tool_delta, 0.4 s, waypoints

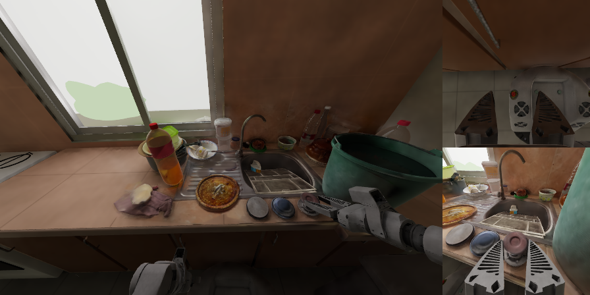R 381 488 314, -22 61 76, 96 -1 28, 65. L -196 859 153, 0 98 17, 100 0 -2, 119. Base. Camera 556, -2 55 84, 100 3 0

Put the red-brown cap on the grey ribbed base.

R476503509500500501497 L500500500500500500500 B500500500
